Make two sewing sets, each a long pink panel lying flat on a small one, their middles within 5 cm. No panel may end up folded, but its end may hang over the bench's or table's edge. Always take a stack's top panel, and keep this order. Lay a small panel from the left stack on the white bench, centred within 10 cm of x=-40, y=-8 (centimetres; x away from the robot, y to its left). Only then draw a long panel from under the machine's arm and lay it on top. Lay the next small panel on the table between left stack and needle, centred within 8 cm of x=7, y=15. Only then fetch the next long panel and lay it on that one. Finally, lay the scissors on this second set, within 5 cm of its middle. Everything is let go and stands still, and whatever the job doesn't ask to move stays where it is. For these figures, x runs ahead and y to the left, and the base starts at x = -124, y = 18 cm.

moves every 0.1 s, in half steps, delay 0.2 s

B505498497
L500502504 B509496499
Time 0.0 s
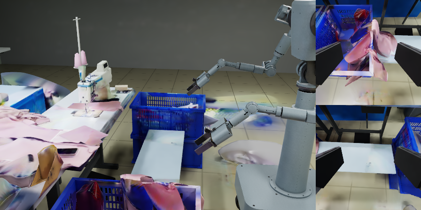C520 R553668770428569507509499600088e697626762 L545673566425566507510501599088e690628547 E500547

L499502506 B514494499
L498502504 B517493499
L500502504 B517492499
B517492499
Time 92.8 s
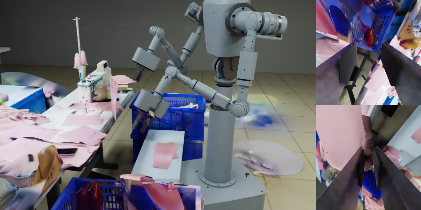C520 R465621675454586479579550536014e538618737 L475652569450585481421447469039e589621557 E500547

B500504505
hold
hold
hold
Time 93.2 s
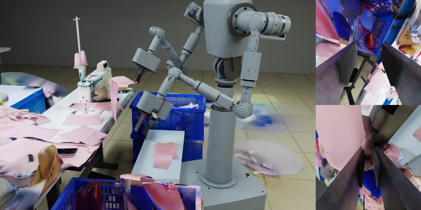C520 R466621670454586478578550537014e537618733 L478652564451585480422447468039e592621555 E499547

E350526
E350526
E394510
E465501
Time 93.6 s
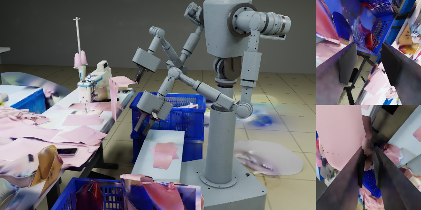C520 R466621670454586478578550537014e537618733 L478652564451585480422447468039e592621555 E489550

hold
hold
hold
hold
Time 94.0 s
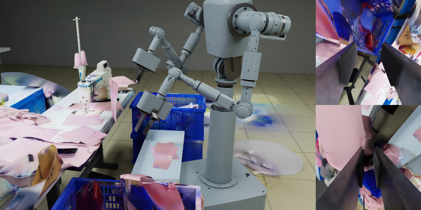C520 R466621670454586478578550538014e536618733 L478652564451585480422447468039e592621555 E470552

hold
R494500499e495498497
R474504496500502502490e487496499
R449512492501504504490e476492502
R422518492501506504490e464488505
R400522494501506506490e456484505
R380524496502508508490e449480508
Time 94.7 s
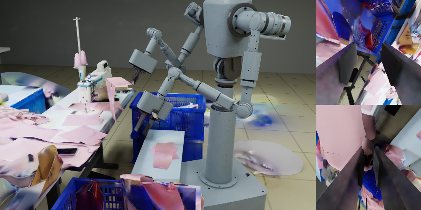C520 R456624668452586480578552536014e532616734 L478652564451585480422447468039e592621555 E470552

R367530504502510508490e443476510
R352528511500512510490e437472513
R347528521500512510490e433468514
R347528531500512510490e433464514
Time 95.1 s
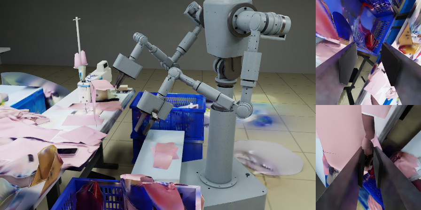C520 R432629668446583483576556532014e522612735 L478652564451585480422447468039e592621555 E470552

R340526543498514511490e434460516
R344524553496516509490e434456516
R352518561496516509490e436454516
R362514569496516509490e442454516
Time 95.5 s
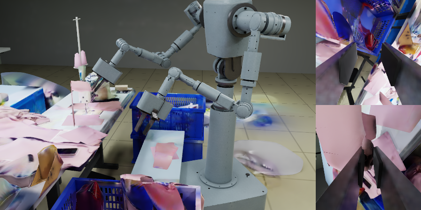C520 R398635674438578488574563524013e509604738 L478652564451585480422447468039e592621555 E470552

R374510572494516510490e447454517
R390506572494514510490e452456516
R409504567496512507490e460460514
R423502562495512505490e464462511
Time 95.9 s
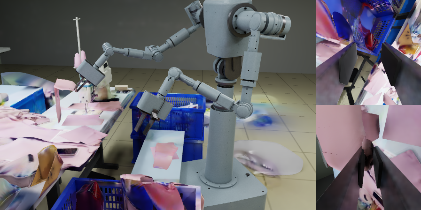C520 R370638688431572492571569513013e497595741 L478652564451585480422447468039e592621555 E470552

R441500552497510505490e471468509
R458498539497506505490e482478509
R477498522e489488505
R492502508e496494501
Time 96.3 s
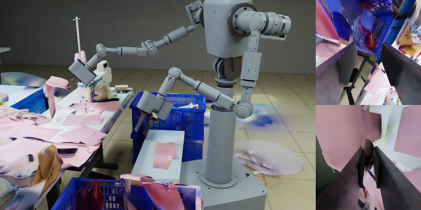C520 R354638701427568495568573504013e490588744 L478652564451585480422447468039e592621555 E470552

hold
hold
hold
hold
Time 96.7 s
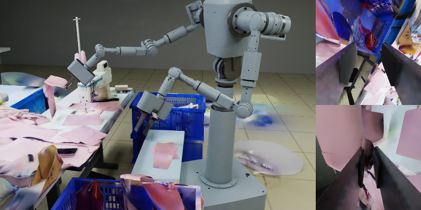C520 R353639703427568495568573504013e489587745 L478652564451585480422447468039e592621555 E470552

hold
hold
R510514500e509512502
R540548496502500500490e532544506
R579590495e565580515
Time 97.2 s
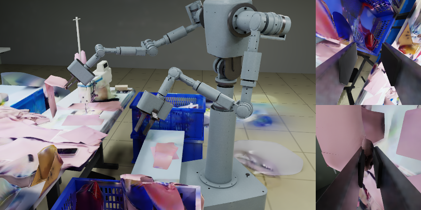C520 R353639702427568495568573504013e492590745 L478652564451585480422447468039e592621555 E470552

R620626493504500499490e598608523
R653640494e625616529
R671630493e642610535
R678610496e649594538
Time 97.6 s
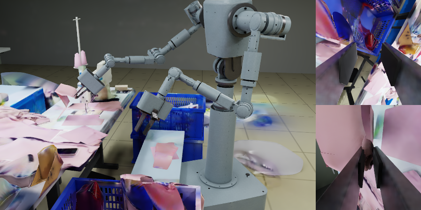C520 R371657701427568497568574505013e505604748 L478652564451585480422447468039e592621555 E470552

R666584499498500499490e640572536
R631556499e612546528
R582532500e572526517
R533512500e529510507
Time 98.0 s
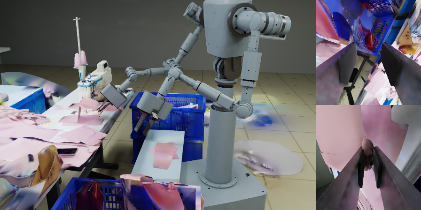C520 R406678701427568497568573504013e532622755 L478652564451585480422447468039e592621555 E470552

R506504501
hold
hold
hold
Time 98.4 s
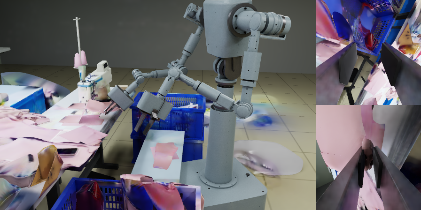C520 R413681700427569496568573504013e540624757 L478652564451585480422447468039e592621555 E470552

hold
R508510500499500486490
R516520498499500471490
R508512498501500479490
R506510499500500484490
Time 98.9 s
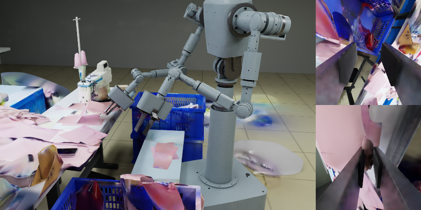C520 R415683701435576496576565504013e538623756 L478652564451585480422447468039e592621555 E470552

R514518499501500477490
R510516500501500479490
R507512496501500479490
R508512498501500479490
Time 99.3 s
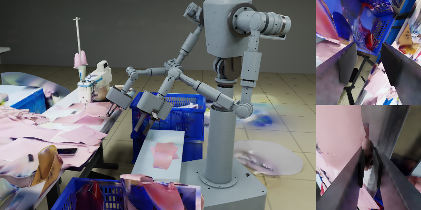C520 R417686700445584497583555505013e532621753 L478652564451585480422447468039e592621555 E470552

R506510499500500484490
R508510498501500485490
R508508498501500485490
R506508499501500487490
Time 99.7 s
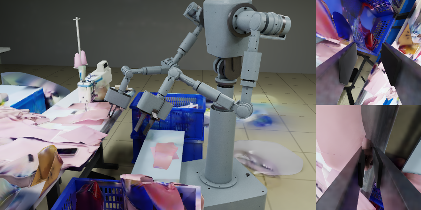C520 R420689700459591498591541505013e525618750 L478652564451585480422447468039e592621555 E470552

R504508499501500487490
R506508499499500488490
R504504499500500492490
R504506499500500492490
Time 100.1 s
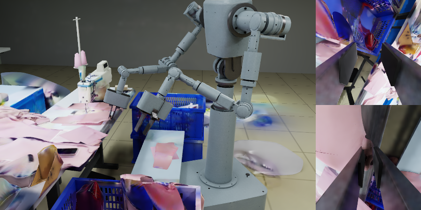C520 R421691700467594498594533505013e521615748 L478652564451585480422447468039e592621555 E470552

R501504498501500494490
R504504499501500494490
R506506499500500492490
R504506501500500492490
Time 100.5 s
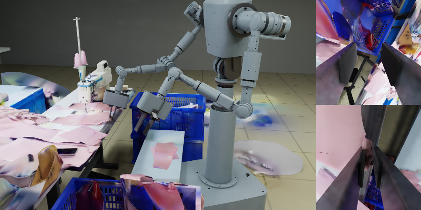C520 R422692700473596498596527505013e518613746 L478652564451585480422447468039e592621555 E470552

R504504499500500492490
R504506499502500489490
R504506499502500489490
R504506499500500492490
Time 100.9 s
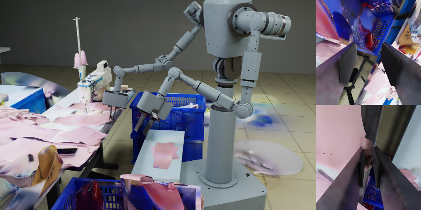C520 R422693700479598498598521505013e515611745 L478652564451585480422447468039e592621555 E470552

R506506499500500492490
R504504499
hold
hold
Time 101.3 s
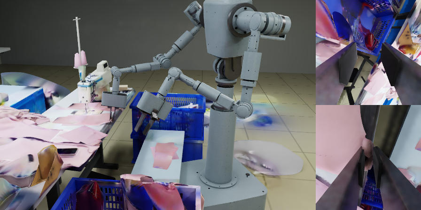C520 R423694700485599499599515505013e512608743 L478652564451585480422447468039e592621555 E470552

hold
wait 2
R500500500500500500524
R500500500500500500524
R500500500500500500513
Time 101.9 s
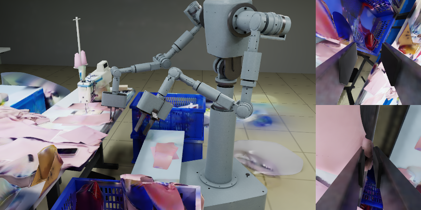C520 R423694700485599499599515505017e511608743 L478652564451585480422447468039e592621555 E470552

hold
hold
hold
R504480499
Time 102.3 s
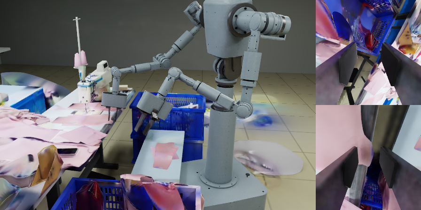C520 R423694700486599499599515505036e512608743 L478652564451585480422447468039e592621555 E470552

R510460500
R517440510503492503500
R524430521505486505500
R527444537510478508500
R528458547513470511500
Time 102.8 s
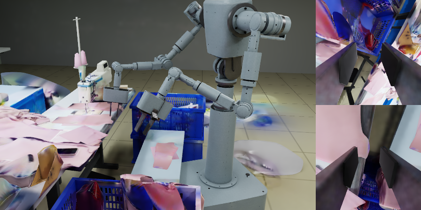C520 R427684700485599499598515509036e515611745 L478652564451585480422447468039e592621555 E470552

R529466553515468513500
R527464551515470513500
R529466551515470511500
R529464553513468511500
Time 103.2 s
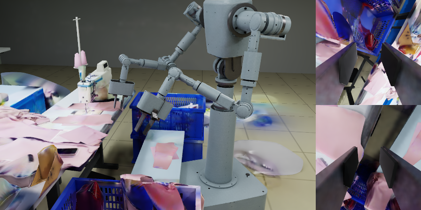C520 R434674711475597506591521535036e522617757 L478652564451585480422447468039e592621555 E470552

R529466553513468511500
R529466553515470511500
R531464552515470513500
R529464553515468513500
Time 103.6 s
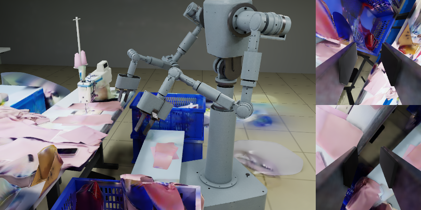C520 R439666721467594508580523555036e528620769 L478652564451585480422447468039e592621555 E470552

R529466553515468511500
R530464555515470511500
R523472544513476509500
R517478535510482508500
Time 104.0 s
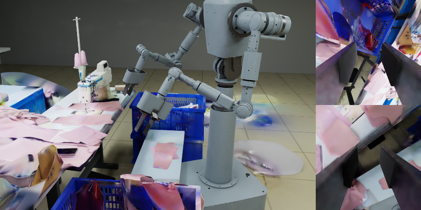C520 R446657732455589509560522577036e533621785 L478652564451585480422447468039e592621555 E470552

R511490520505490503500
R503498505
hold
hold
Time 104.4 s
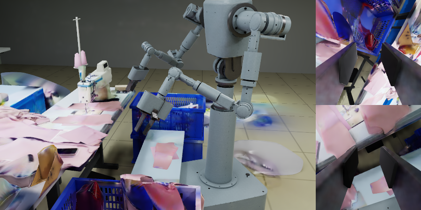C520 R449655737452587509552520583036e536619794 L478652564451585480422447468039e592621554 E470552

hold
R497506503e500500502
R492518510502492500500e505498511
R486534520503484497500e512496524
R479548532503480495500e515492535
R474560544503476495500e520488547
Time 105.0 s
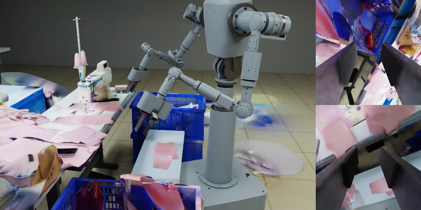C520 R447659738452588507546519587036e538619797 L478652564451585480422447468039e592621554 E470552

R471568559503472497500e526484555
R470570573504472499500e529480561
R467566584505474503500e530476563
R465562601505474505500e530472565
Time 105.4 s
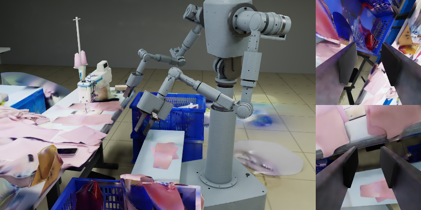C520 R441670747453588499529517594036e542616806 L478652564451585480422447468039e592621554 E470552

R464552614506476509500e531468567
R462540624507480513500e530466563
R461528637510484514500e527462561
R466516638512488516500e523464554
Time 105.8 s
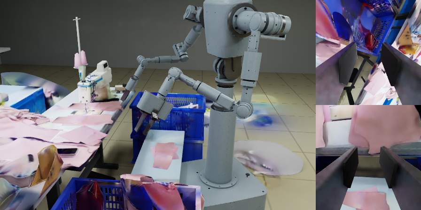C520 R433682767448585492509514599036e548611819 L478652564451585480422447468039e592621554 E470552

R465504636513490518500e522464548
R471496626514494515500e518468541
R477490609512496514500e514472534
R483490582509498510500e510478524
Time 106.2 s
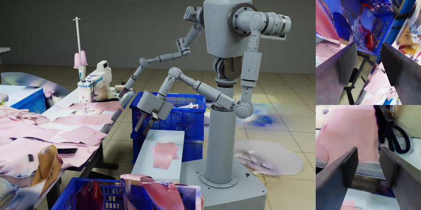C520 R424684795438578494497506600036e553603830 L478652564451585480422447468039e592621554 E470552

R493494547505500505500e505488513
R498498519e501496506
R499500504
hold
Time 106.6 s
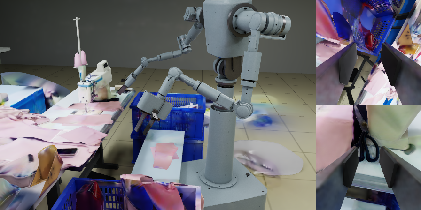C520 R421682810433574497496500600036e555599835 L478652564451585480422447468039e592621554 E470552

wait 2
R496504499502498500500e497504497
R486512495502494500500e488514484
R473520490500490498500e479522472
R466524486498488499500e473528463
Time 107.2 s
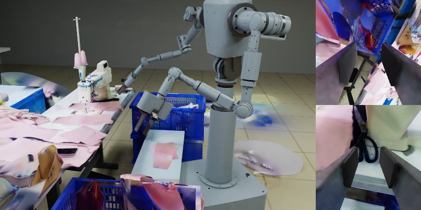C520 R420683810434575496493499600036e554601833 L478652564451585480422447468039e592621554 E470552

R461522483498488500500e470528460
R467520481499490502500e473522465
R476512485499494502500e482514478
R492504494e491506490
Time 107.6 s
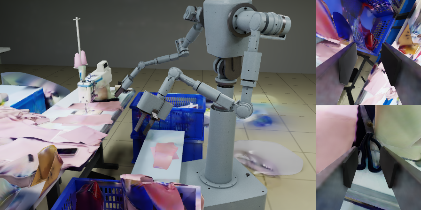C520 R414688807435575490485499599036e549605827 L478652564451585480422447468039e592621554 E470552

hold
hold
hold
hold
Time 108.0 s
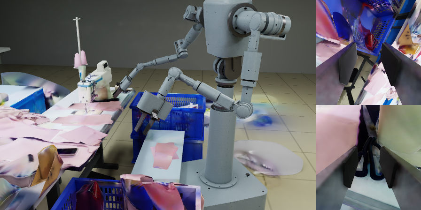C520 R412688806434574489483500599036e547606825 L478652564451585480422447468039e592621554 E470552

R500504500
R500506500
R502508500
R501506498
R501508498
R500508500
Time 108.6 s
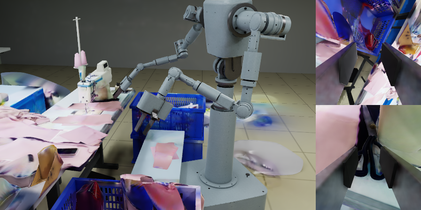C520 R412690806434574489483500599036e547607824 L478652564451585480422447468039e592621554 E470552

R500508500
R501506498
R501506498
R500508500
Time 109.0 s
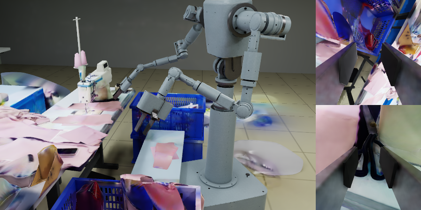C520 R412691806434574489483500599036e547607824 L478652564451585480422447468039e592621554 E470552

R500510500
R500508500
R500506500
R500506500
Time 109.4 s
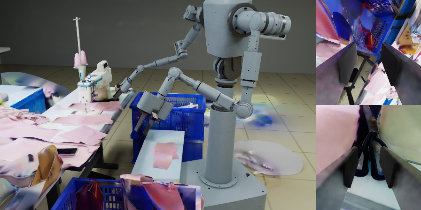C520 R412693806434574489483500599036e547608823 L478652564451585480422447468039e592621554 E470552

R500508500
R500508500
R500504500
hold
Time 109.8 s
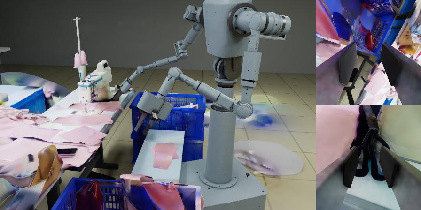C520 R412694806434574489483500599036e547608822 L478652564451585480422447468039e592621554 E470552

hold
hold
R500500500500498500465
R500500500500498500465
R500500500500500500476
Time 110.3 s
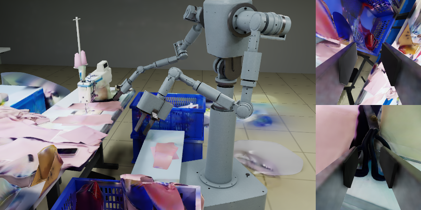C520 R412694806434574488483500598026e547608822 L478652564451585480422447468039e592621554 E470552

R500500500500500500476
R500500500500500500476
hold
hold
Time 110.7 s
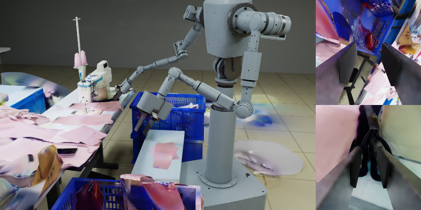C520 R412694806434574488483500599026e548608823 L478652564451585480422447468039e593621554 E470552

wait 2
R511484502
R524470504
R549456509
R569444514
R580444518
R582450517
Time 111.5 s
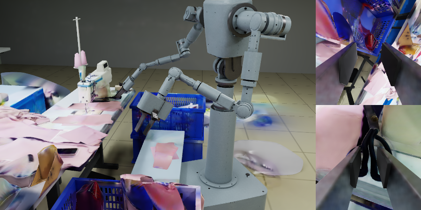C520 R421686805434574488483501598025e556603830 L478652563451585480422447467039e593621554 E470552

R584446517
R586452516
R584450517
R584450517
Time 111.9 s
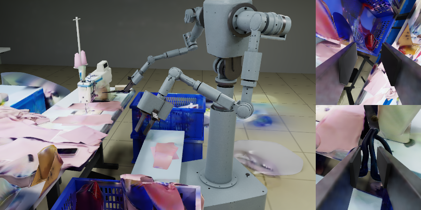C520 R438674809434574488483501598025e571591842 L478652563451585480422447467039e593621554 E470552

R573464513
R556474511
R531488507
R509496502
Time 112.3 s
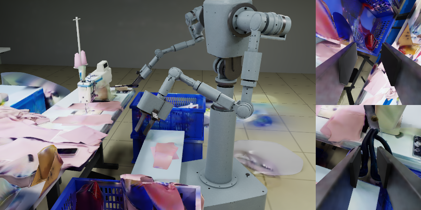C520 R453665811434575488483500598025e581579849 L478652563451585480422447467039e593621554 E470552

hold
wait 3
R501508494e501510494
R503528470499500496490e501540477
R504550433499502494490e500578451
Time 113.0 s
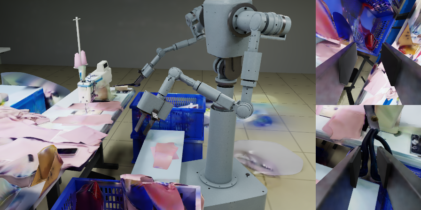C520 R454665812435575489483500598025e583578849 L478652564451585480422447467039e593621554 E470552

R497562394497500495490e494610423
R483560352e481628396
R470546318497496497490e461630376
R451520290498494499490e440624356
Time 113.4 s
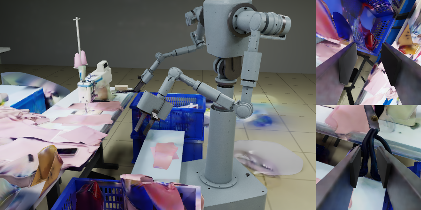C520 R455676796438577489483500599025e582594837 L478652564451585480422447468039e592621554 E470552

R444492279497494503490e430606350
R435462285498492507490e423582352
R439444311498492509490e426558368
R454444355500494508490e442534397
